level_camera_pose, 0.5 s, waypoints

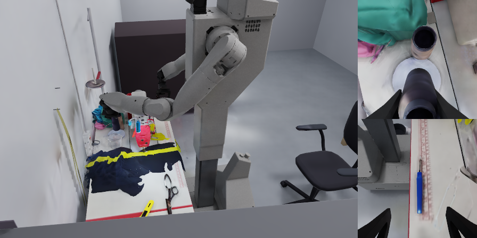R -113 1102 1852, 13 67 -73, -99 1 -17, 65. L -423 1022 1512, 3 89 45, 100 0 -7, 34. Base. Camera 1170, 0 56 83, 100 0 0
R472776713513567427401501483065 L394756628503589545600500493034 B500500500

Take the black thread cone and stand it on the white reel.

R471779711513567427401500483066 L395758628504589546600500493024
